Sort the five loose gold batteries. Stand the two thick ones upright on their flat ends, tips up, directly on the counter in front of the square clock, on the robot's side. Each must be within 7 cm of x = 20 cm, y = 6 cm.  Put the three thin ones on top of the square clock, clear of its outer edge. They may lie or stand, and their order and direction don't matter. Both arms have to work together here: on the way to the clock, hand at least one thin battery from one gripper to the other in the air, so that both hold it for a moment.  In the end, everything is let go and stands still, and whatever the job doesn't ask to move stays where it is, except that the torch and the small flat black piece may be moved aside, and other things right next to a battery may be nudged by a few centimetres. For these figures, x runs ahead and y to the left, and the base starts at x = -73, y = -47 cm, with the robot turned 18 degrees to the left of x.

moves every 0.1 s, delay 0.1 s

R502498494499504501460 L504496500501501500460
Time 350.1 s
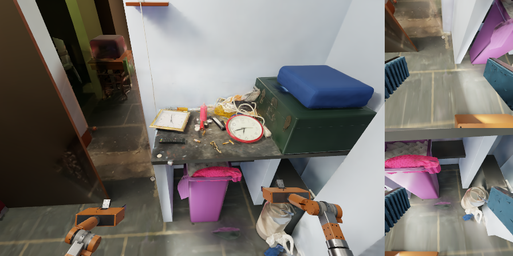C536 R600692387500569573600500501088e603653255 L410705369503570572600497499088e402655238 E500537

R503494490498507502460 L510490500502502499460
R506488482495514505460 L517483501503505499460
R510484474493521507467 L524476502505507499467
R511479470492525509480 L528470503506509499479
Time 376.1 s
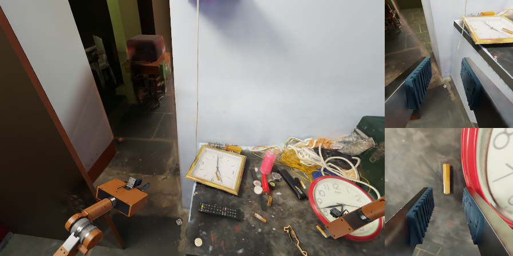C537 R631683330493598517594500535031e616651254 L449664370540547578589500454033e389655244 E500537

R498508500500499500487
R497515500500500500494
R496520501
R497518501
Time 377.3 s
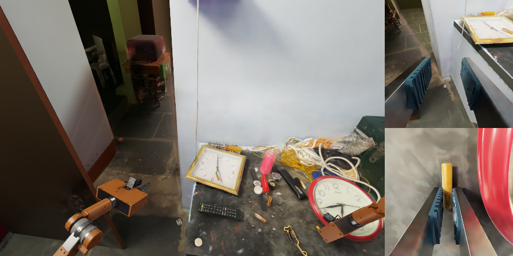C537 R630693331494598517593500536009e613652251 L449664370540547578589500454033e389655244 E500537

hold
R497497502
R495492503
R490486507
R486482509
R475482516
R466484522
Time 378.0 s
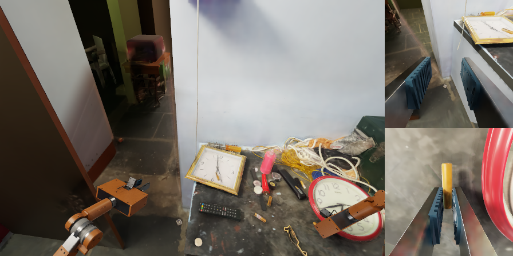C537 R625688334494599516593500536009e610651256 L449664370540547578589500454033e389655244 E500537

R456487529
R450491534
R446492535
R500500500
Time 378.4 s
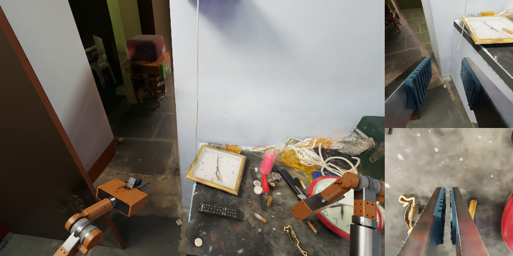C537 R605682347494599516593500536005e601650267 L449664370540547578589500454033e389655244 E500537

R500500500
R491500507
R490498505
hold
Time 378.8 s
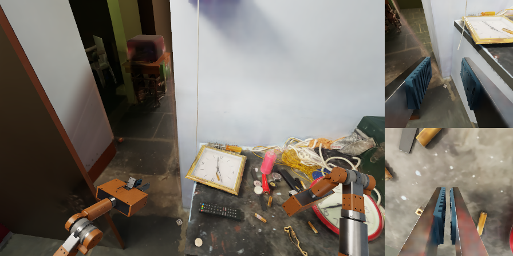C537 R601682349493598516593501537004e598649270 L448664370540547578589500454033e389655243 E500537

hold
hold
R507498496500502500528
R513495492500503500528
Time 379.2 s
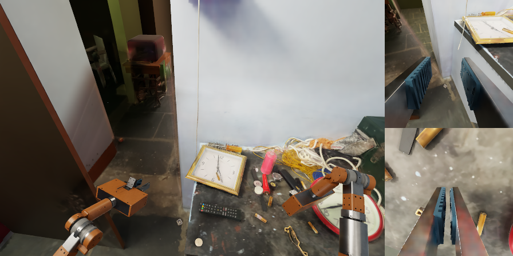C537 R602681349493598517593501536009e598649270 L449664370540547578589500454033e389655243 E500537

R525492485500504500518
R536490478500505500505
R539493478500505499500
R536497480500505499500
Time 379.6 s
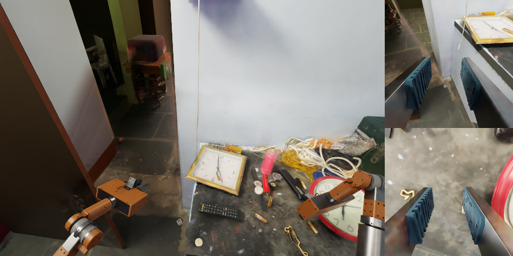C537 R614678342494598517596500529032e604650266 L449664370540547578589500454033e389655244 E500537

R524505487500504500500
R514512494
R505513499
R498512500
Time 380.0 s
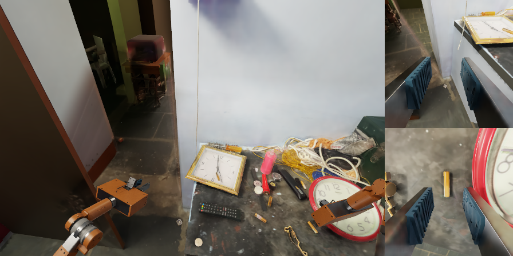C537 R623680337496598517597500525032e609650261 L449664370540547578589500454033e389655244 E500537

R498506500
hold
hold
hold
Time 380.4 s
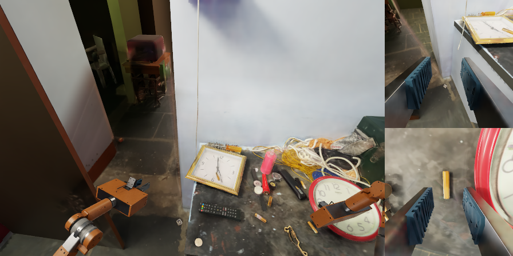C537 R623682337495598517597500525032e608651260 L449664370540547578589500454033e389655244 E500537

R499505501501500500492
R498509501501500500492
R496516501
R496521503
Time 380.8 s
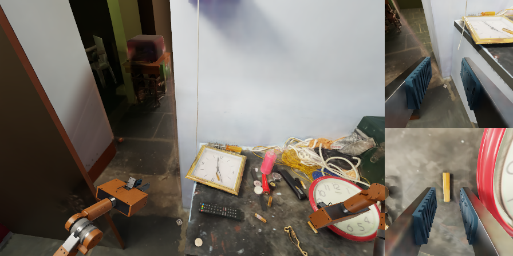C537 R623685338496598518597500525025e607651259 L449664370540547578589500454033e389655244 E500537

R497519502
R498516502
R499510501
R499505500
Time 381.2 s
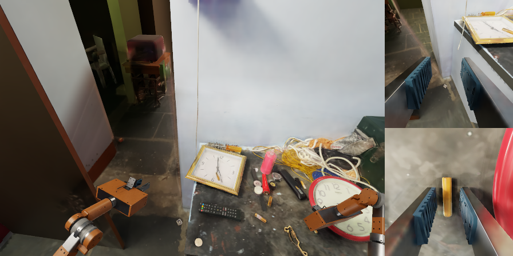C537 R622692339495598518597500525025e605652257 L449664370540547578589500454033e389655244 E500537

R500503500500500500482
R500501500500500500482
R499501500500500500491
hold
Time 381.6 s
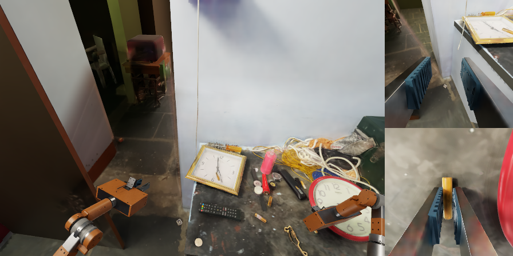C537 R622693339496598518597500525009e605652257 L449664370540547578589500454033e389655244 E500537

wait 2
R498496502
R495491503
R489486507
R484482510
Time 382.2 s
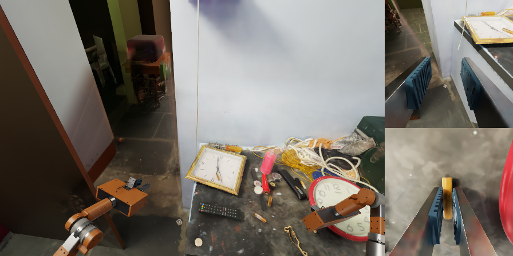C537 R620691339496598518597500525009e604652258 L449664370540547578589500454033e389655244 E500537

R473482518
R464483524
R453486531
R447490536
